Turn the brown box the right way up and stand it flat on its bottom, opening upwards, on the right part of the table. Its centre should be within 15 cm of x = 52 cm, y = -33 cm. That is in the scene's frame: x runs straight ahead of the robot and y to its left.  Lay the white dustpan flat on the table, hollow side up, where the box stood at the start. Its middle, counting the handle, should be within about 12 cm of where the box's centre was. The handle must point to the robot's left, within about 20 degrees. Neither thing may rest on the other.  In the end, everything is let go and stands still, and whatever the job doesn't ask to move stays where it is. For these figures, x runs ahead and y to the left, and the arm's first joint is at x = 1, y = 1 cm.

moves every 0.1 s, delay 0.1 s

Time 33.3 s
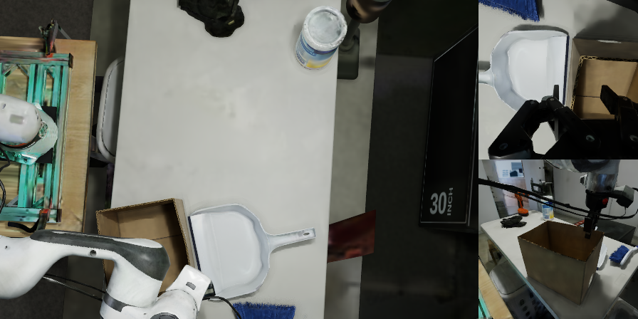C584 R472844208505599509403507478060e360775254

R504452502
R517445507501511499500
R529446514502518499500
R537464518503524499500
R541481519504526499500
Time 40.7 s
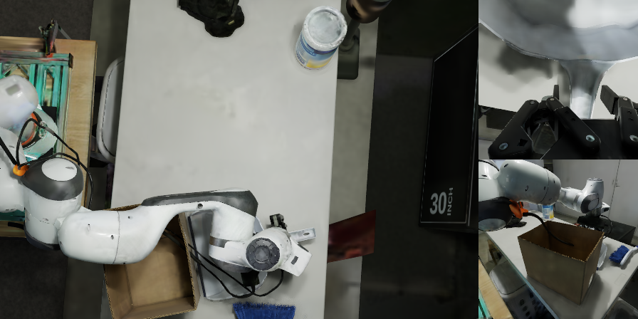C584 R534882235523597505480500598060e404798258

hold
hold
hold
R500500501500499500460
R500500501500499500460
R500500501500499500460
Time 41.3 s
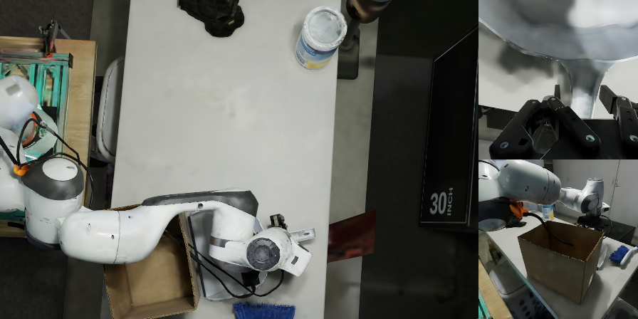C584 R534882234523597505480500598053e404798258

R500500500500499500460
R500500500500500500462
R500500500500500500468
R500500500500500500468
R500500500500500500468
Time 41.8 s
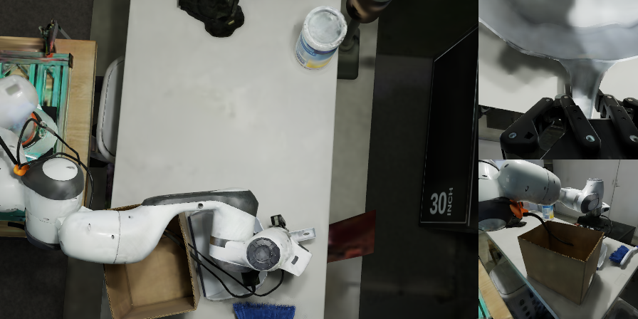C584 R535882235523597505480500598032e404798259

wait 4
R508489506
R517479513500499500490
R517475527500496500490
R513475538500493501490
R506478546501491502490
R499484532500493502490
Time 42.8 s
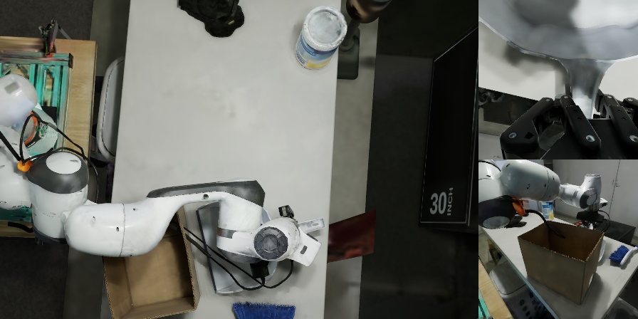C584 R541877242525597505476501597032e407798261

R494487532500492502490
R489490534499491503490
R487492543499488503490
R486493537499490503490
R484493540498489503490
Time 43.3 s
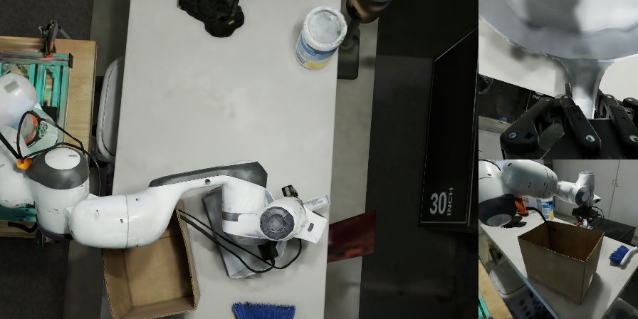C584 R544874256525596509467500594032e408797263

R483493542498488503490
R482494547498487503490
R483494538498489503490
R482494539498488502490
R481494540497487502490
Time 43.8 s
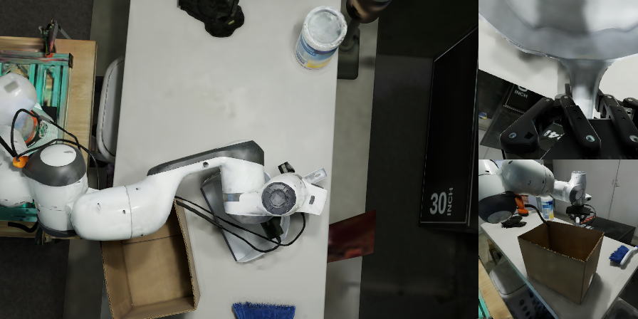C584 R543874270523596512456499590032e408795265

R480494545498486502490
R481495537498489502490
R481495538498488501490
R480495539497487501490
R479495544497485501490
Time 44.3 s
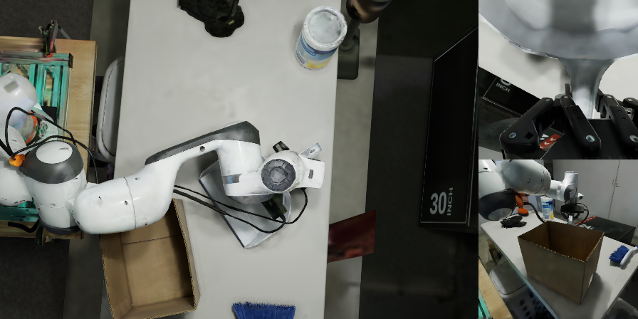C584 R541874286521597515443499582032e408794266

R481495536497488501490
R480495538497488501490
R479495539498487501490
R478496543498485501490
R480496535498488501490
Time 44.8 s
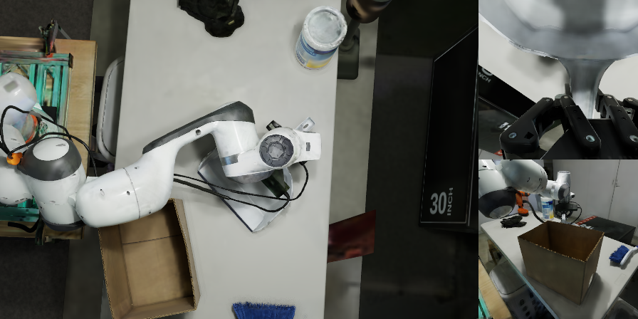C584 R538874301518597518432499573032e409792268

R478496536497487501490
R477496538497486501490
R475496542497484501490
R477496534497487501490
R476497534497487501490
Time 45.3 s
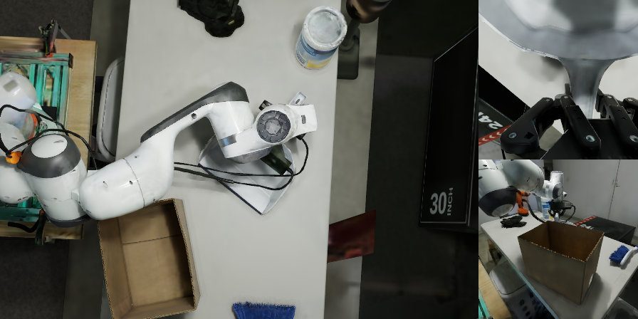C584 R535874315516597521422499563032e410792269

R474497535497486501490
R472497540497484501490
R475497532497487501490
R473497534497487501490
R472498534497486501490
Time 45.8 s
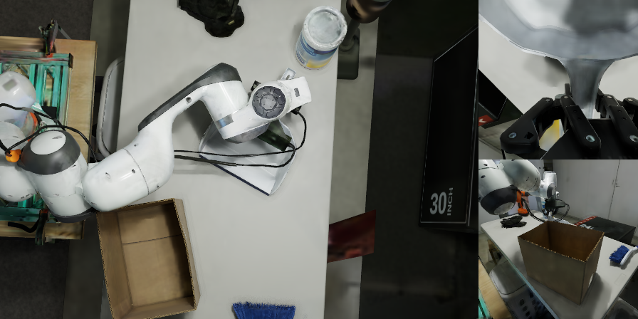C584 R530873330513596523413500550032e411791272

R470498538497484501490
R473498531497486501490
R472499532497486501490
R470500533497485502490
R468500537497483502490
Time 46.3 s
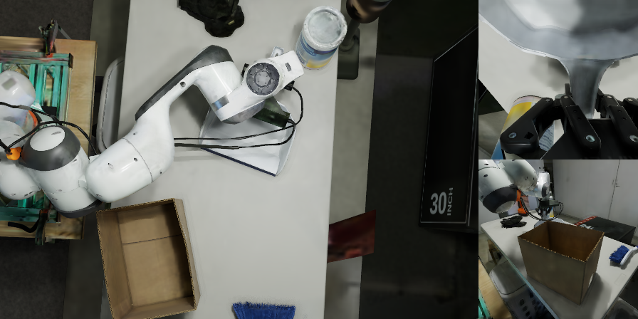C584 R524873345510596524406501535032e412790274

R472500530497486502490
R473503528498487501490
R475507524498488501490
R475509522498488501490
R477509521499489501490
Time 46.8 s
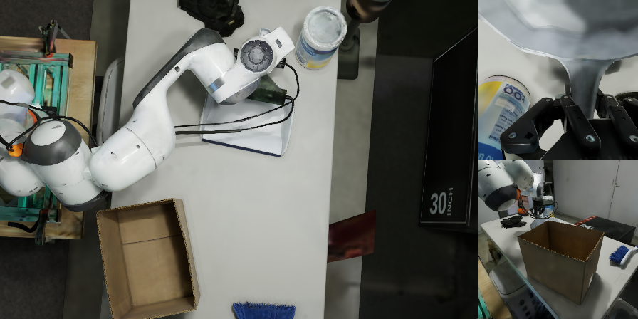C584 R518874356506597524402501520032e414790277

R480507518499490501490
R484509512500493501490
R487510507500495501490
R489511504500496502490
R490512503500497501490
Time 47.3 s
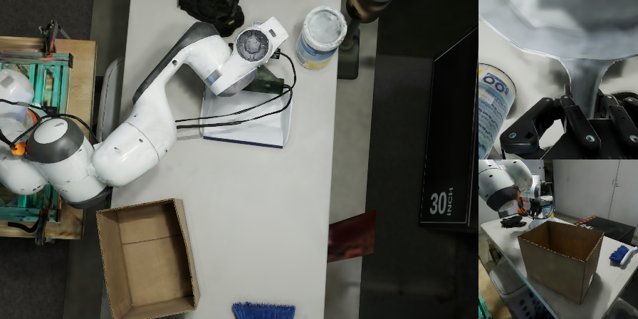C584 R515877361505597523401502513032e415791278

R490513502500497501490
R491514501
R491513501
R492511500
R492508501
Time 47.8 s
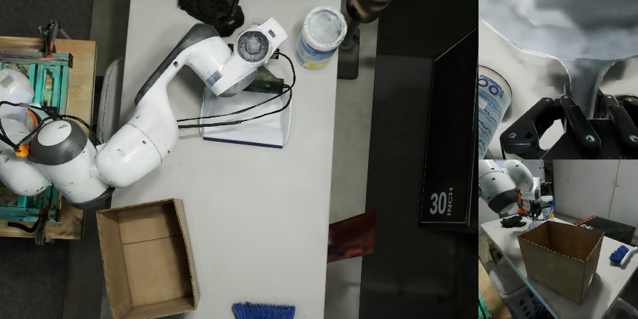C584 R514880362504597523401501512032e416793278

R492506501
R492505501
R492505501
R493505500
R494503500
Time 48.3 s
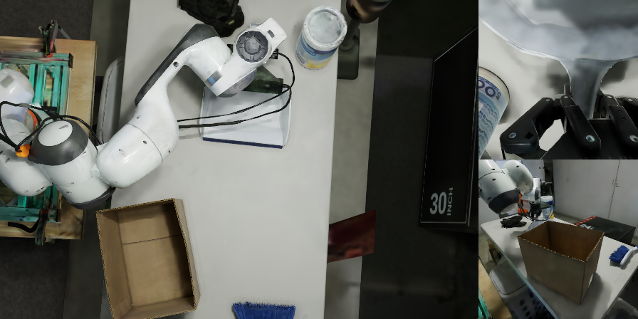C584 R513881362503597523401501511032e416793278

R495501499
R497499498
R497499498
R497499498
R497499498
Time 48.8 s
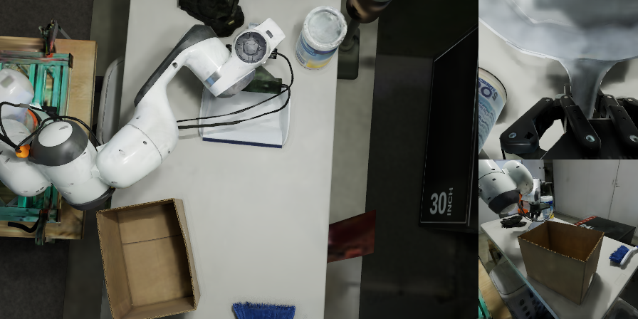C584 R513882363504597524401501511032e416793277

R497499498
R498499499
R498499499
hold
hold
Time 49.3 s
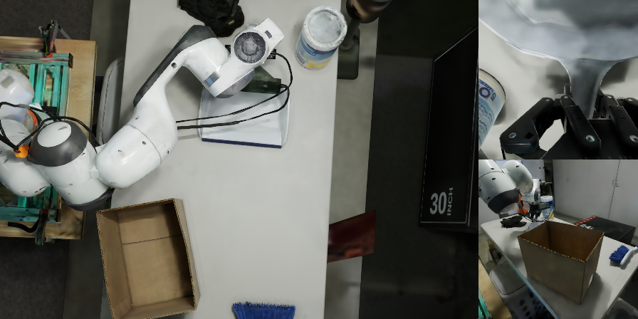C584 R512882362503597524401501510032e415793277

hold
R500499500500500501528
R500499500500500501528
R500499500500500501528
R501499500500500501521
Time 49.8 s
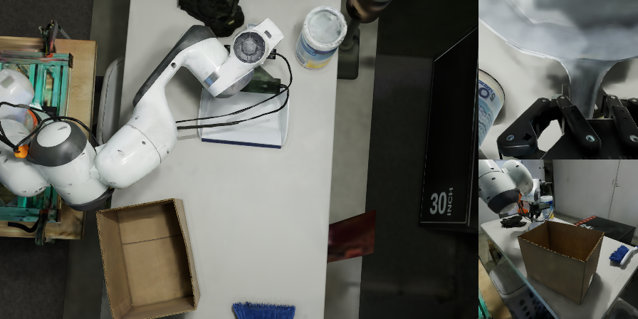C584 R512882362503597524401501510044e415793277

R501499500500500500512
R502499500
R502498500
R502498500
R502498500
R502499500
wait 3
R501477499
R500454498
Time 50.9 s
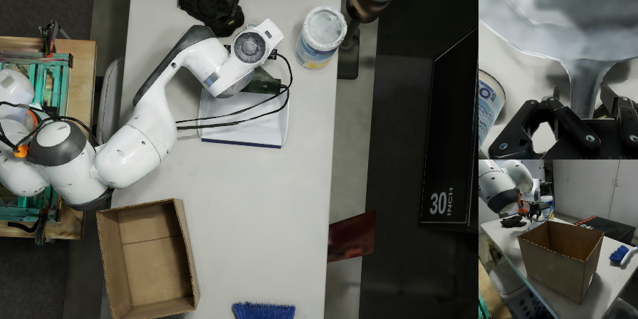C584 R512882362503597523401501510060e415792277

R499433496
R499423493
R498421491
R498424491
R498449493
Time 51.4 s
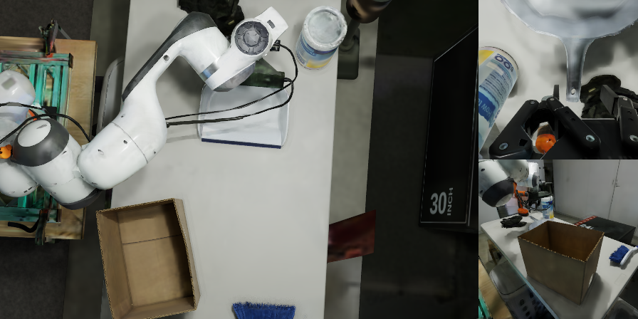C584 R512857361503597525401501510060e411785278

R499473495
R500494497
R500503498
R501504498
R501504498
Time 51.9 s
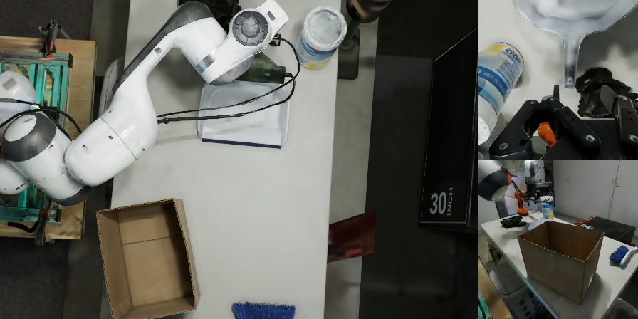C584 R511846360504597523401501510060e408781279

R501503499
R501502500
hold
hold
hold
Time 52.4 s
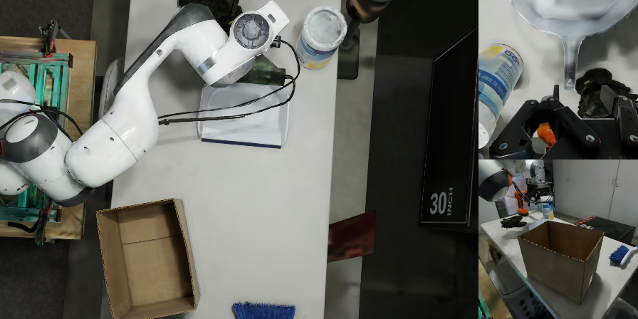C584 R511847360503597524401500510060e408781279

hold
hold
hold
hold
hold
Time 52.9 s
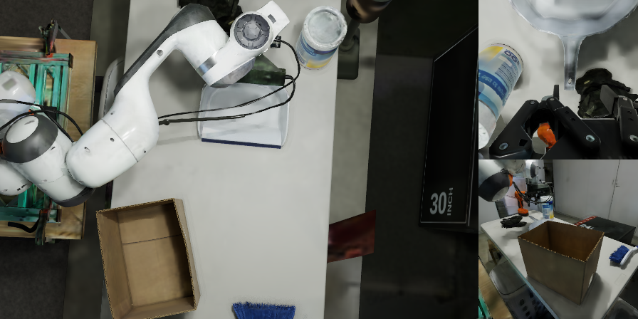C584 R511847360503597524401500510060e408782279

hold
hold
hold
hold
hold
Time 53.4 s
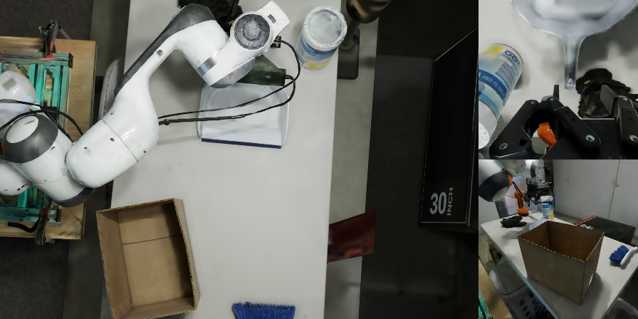C584 R512847359503597524401500510060e408782279

hold
hold
hold
hold
hold
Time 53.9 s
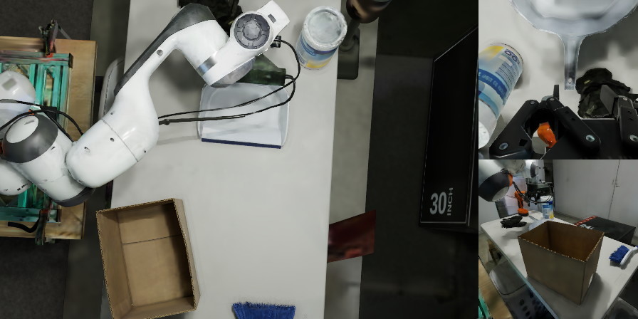C584 R512847360503597524401500510060e408782279

done
